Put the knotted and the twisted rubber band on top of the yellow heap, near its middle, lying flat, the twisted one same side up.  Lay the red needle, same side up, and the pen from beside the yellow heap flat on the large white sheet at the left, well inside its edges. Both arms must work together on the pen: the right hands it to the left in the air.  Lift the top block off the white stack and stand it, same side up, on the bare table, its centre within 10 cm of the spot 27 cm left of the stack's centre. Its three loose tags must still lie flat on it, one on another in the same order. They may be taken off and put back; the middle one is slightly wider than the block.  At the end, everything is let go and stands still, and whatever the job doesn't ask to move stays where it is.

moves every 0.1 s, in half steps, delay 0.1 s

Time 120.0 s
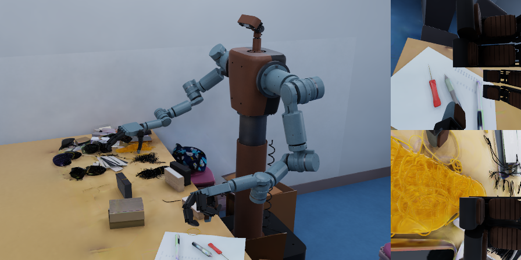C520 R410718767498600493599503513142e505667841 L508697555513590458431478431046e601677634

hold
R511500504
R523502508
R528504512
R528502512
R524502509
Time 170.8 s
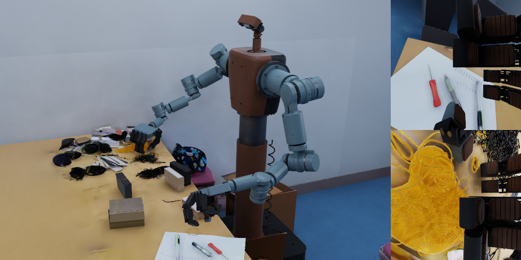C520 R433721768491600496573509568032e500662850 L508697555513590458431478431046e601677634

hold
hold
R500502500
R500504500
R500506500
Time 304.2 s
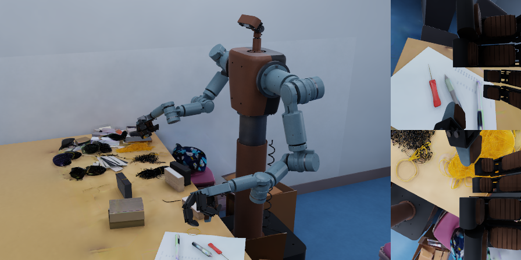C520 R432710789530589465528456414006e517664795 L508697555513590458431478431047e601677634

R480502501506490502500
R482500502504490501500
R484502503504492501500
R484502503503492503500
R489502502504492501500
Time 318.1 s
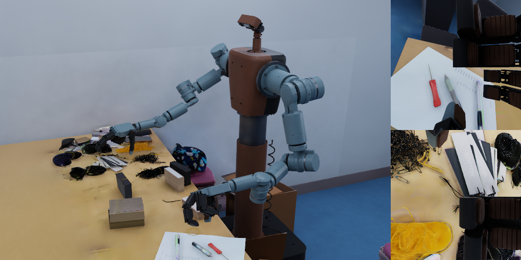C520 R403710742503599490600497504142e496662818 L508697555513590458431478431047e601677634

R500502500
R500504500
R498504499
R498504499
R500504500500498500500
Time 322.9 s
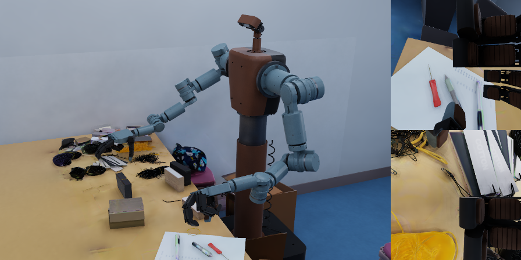C520 R402719741505599490600496508143e494659811 L508697555513590458431478431047e601677634

R499502508
R500500506
R500500506
R498502506
R498504506
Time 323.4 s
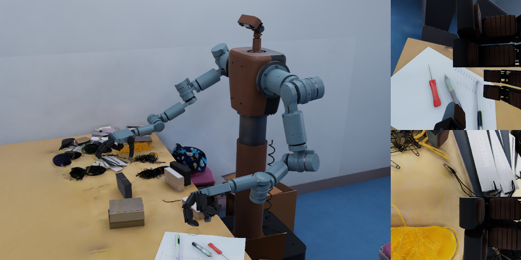C520 R402719743506599489600495508143e494659813 L508697555513590458431478431047e601677634

R499504504
R499502504
R499500504
R498500506
R499500504
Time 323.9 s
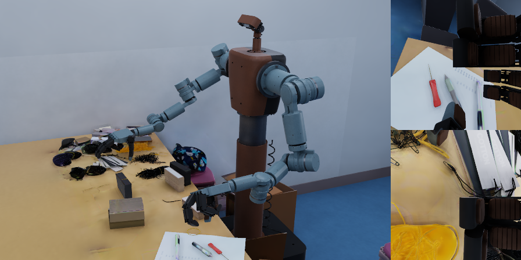C520 R401719744505599489600495508144e494659813 L508697555513590458431478431047e601677634

R499500504
R500502506
R500502506
R498502506
R499500504
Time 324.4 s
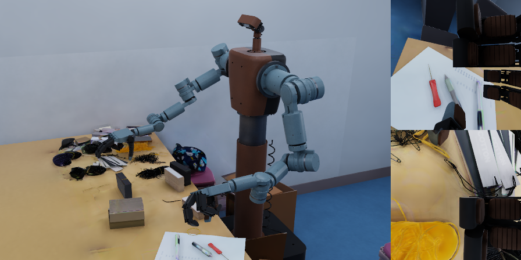C520 R401719745506599488600495508144e494659814 L508697555513590458431478431047e601677634

hold
hold
hold
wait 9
R498500506
R497500509
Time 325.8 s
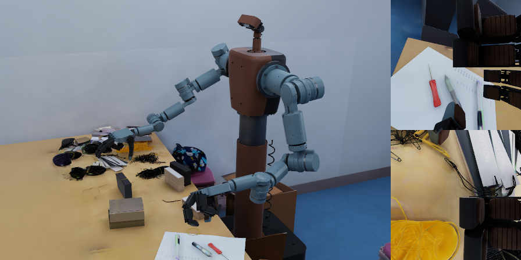C520 R401719745505599489600496508144e493659815 L508697555513590458431478431047e601677634

R497500509
R499500508
R499500508
R497500508
R498500506
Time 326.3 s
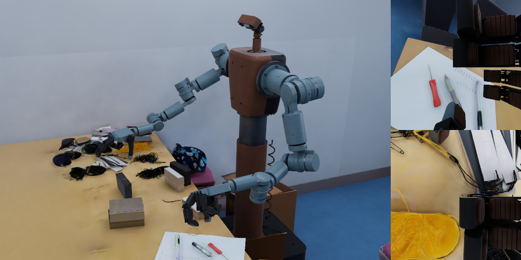C520 R401719748506599488600495508144e493659817 L508697555513590458431478431047e601677634

R498500506
R498498506
R498500506
R499500504
R499500504
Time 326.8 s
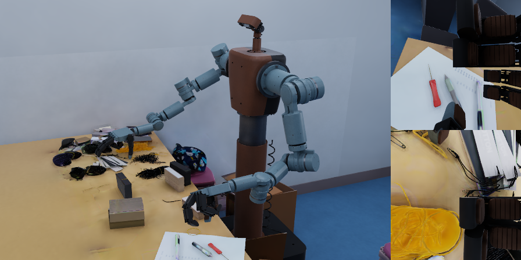C520 R400719749506599488600495508145e493659818 L508697555513590458431478431047e601677634

R499500504
hold
R499500504
R499500504e509506499
R499498504e511506500
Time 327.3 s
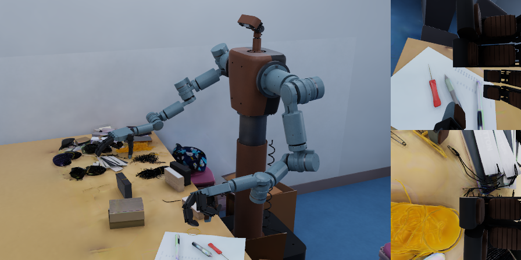C520 R400719750505599489600496509144e493659819 L508697555513590458431478431047e601677634

R497498508
R498498506
R499500504
R499500504
hold
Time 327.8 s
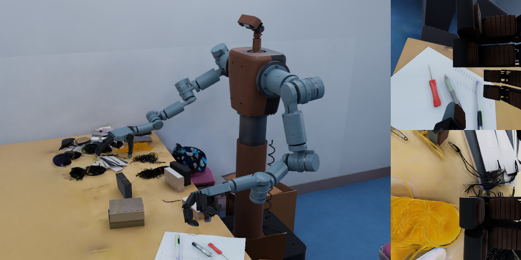C520 R399719751505599489600496508144e494660820 L508697555513590458431478431047e601677634

hold
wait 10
R500500513
R497500525
R497502520
R501502520
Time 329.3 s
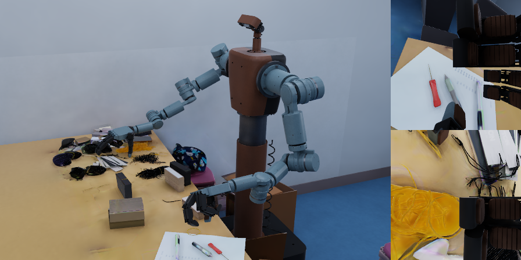C520 R399719755505599489600496508144e494660823 L508697555513590458431478431047e601677634

R506500524
R506502519
R510502519
R517500519
R514504516
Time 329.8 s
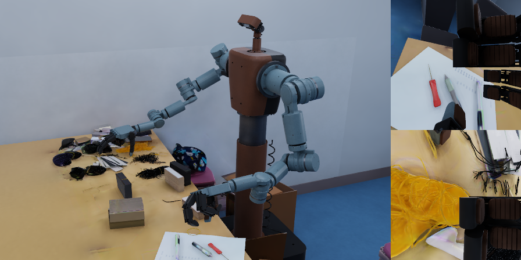C520 R401719760505599489600496508142e496662830 L508697555513590458431478431047e601677634

R512502513
R519500513
R517502512
R516500508
R516500508
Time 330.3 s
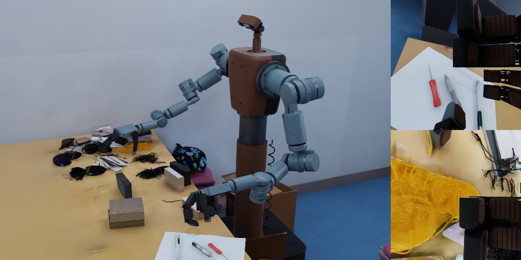C520 R405719763505599489600496508142e499665835 L508697555513590458431478431047e601677634

R516502508
R512502507
R512502507
R511500506
R511502506
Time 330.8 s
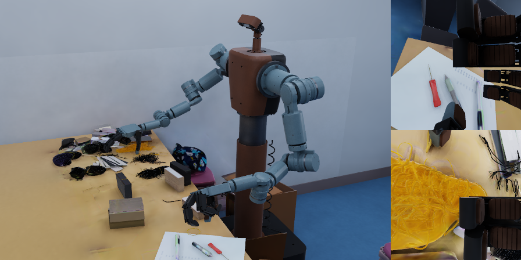C520 R409719765505599489600496508142e502666839 L508697555513590458431478431047e601677634

R511502504
R509500503
R507500505
R506502502
R506502502
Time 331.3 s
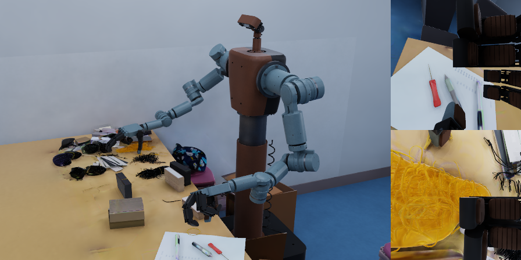C520 R411719766505599489600496508142e504667840 L508697555513590458431478431047e601677634

R506502502
R506500502
R505500504
R503502503
R504502501
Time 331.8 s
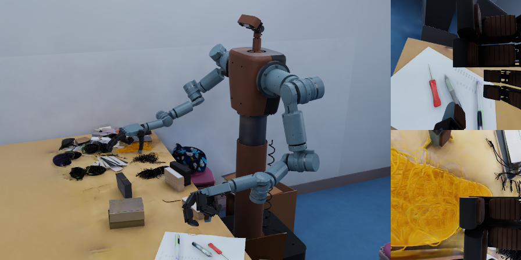C520 R412719766505599489600496508142e506668841 L508697555513590458431478431047e601677634

R506500502
R506500502
R504500501
R504500501
R506502502
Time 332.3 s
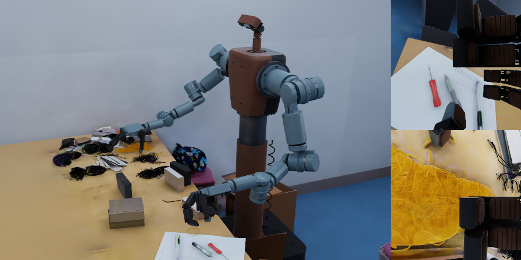C520 R413719767505599489600496508142e507668842 L508697555513590458431478431047e601677634

R506502502
R506500502
hold
hold
hold
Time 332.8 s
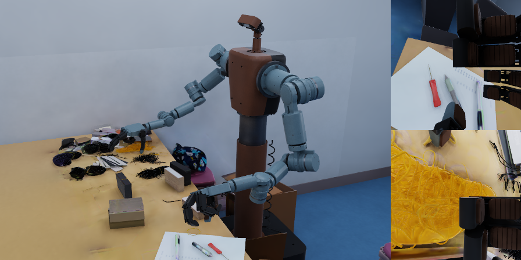C520 R414719767505599489600496508142e508669843 L508697555513590458431478431047e601677634

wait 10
R511498506
R521498512499500502500
R517500511
R519502511499500502500
R523498513
R519500511499500502500
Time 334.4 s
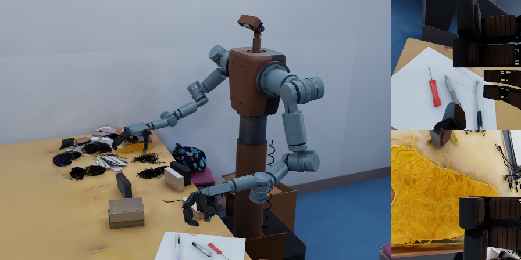C520 R420719770503599489600498508142e513670846 L508697555513590458431478431047e601677634

R519502511
R523502513
R519502511
R519502511
R522500510
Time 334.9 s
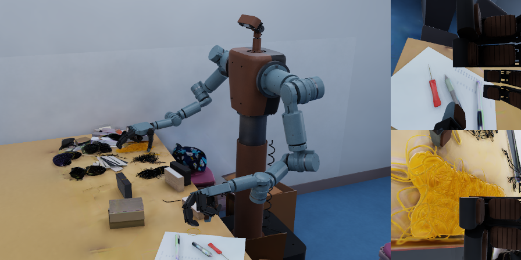C520 R425719773502599488600499508141e518671850 L508697555513590458431478431047e601677634

R520500509
R518500509
R516500508
R516500508
R514500507
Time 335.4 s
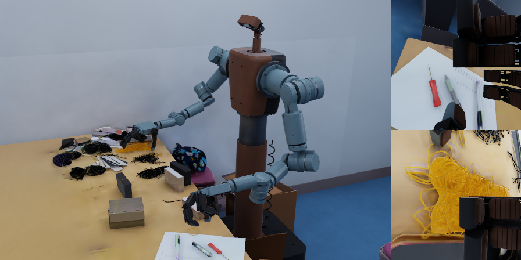C520 R429719775502599489600499508142e522672853 L508697555513590458431478431047e601677634

R512500507
R511500506
R511500506
R509500503
R509500503
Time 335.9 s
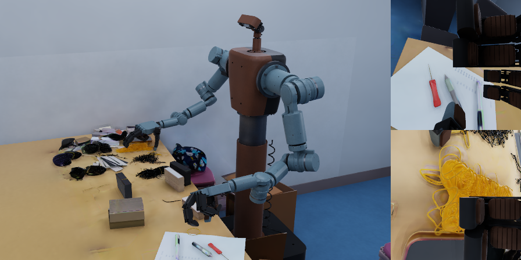C520 R432719777502599489600499508142e525672855 L508697555513590458431478431047e601677634

R509500505
R505500504
R506500502
R506500502
R506500502
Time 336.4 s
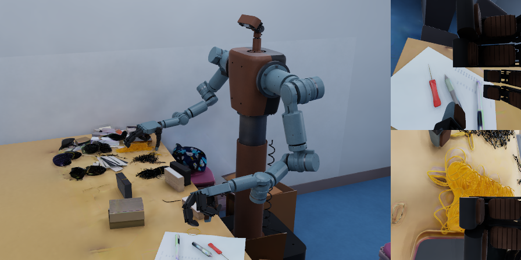C520 R434719777502599489600499508142e527672856 L508697555513590458431478431047e601677634

R503500503
R504500501
R504500501
R505500504
R505500504
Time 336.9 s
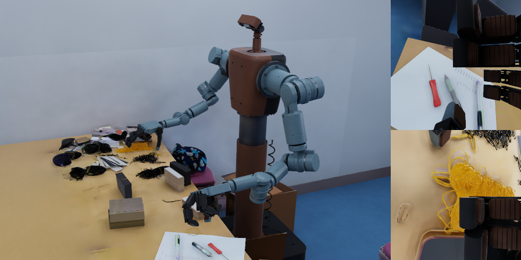C520 R435719778502599488600499508142e528672856 L508697555513590458431478431047e601677634

R504500501
R504500501
R504500501
R504500501
R506500502
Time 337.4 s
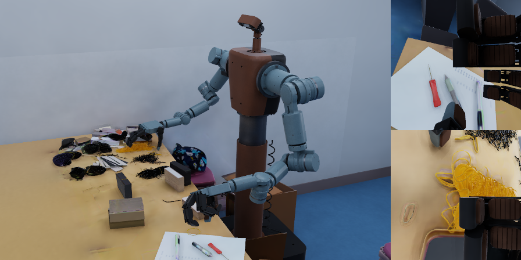C520 R437719778502599488600499508142e529672857 L508697555513590458431478431047e601677634

R503500503
hold
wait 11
R494478498500508500500
R487454495501514503500
R484466490497524501500
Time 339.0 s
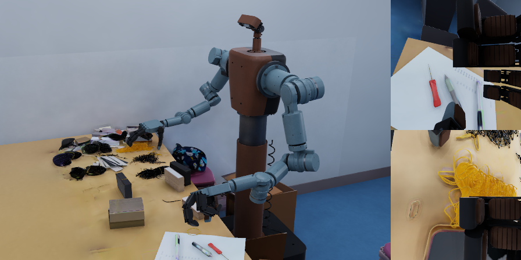C520 R436715779501600491600500503143e534673851 L508697555513590458431478431047e601677634

R482486491498534499500
R481492489496536499500
R484496486494534498500
R493498485494520498500
R491498488496518499500
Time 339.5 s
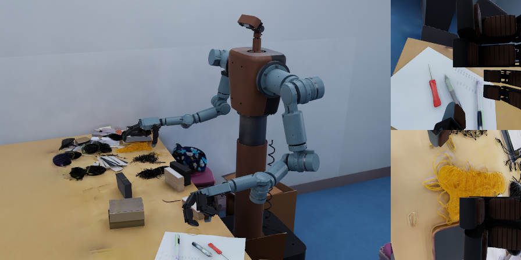C520 R431712777498599490597500476143e544677826 L508697555513590458431478431047e601677634

R486496493499524502500
R488496491496524501500
R494498494498512499500
R494498494498510499500
R489498496500516500500
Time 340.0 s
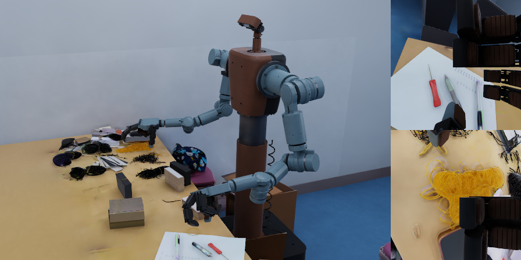C520 R428712777495599491591500459143e545675812 L508697555513590458431478431047e601677634

R489498494498516499500
R491498495498516499500
R493498495500512500500
R494500494500506500500
R495502496500506500500
